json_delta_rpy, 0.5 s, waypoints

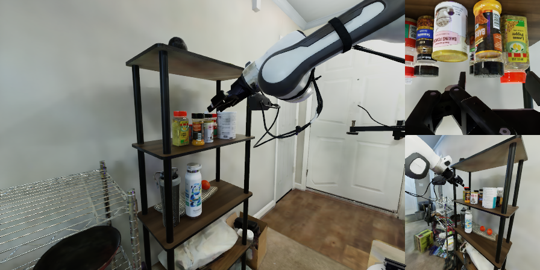R 589 88 503, 84 12 -53, -15 99 0, 72. Camera 128 552 504, 75 -64 -16, -65 -76 0

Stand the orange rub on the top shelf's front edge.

{"arm": {"position": {"x": 86.7, "y": 15.4, "z": -24.3}, "rotation": {"roll": 0.3, "pitch": 0.4, "yaw": 0.0}, "grip": 0.87}}
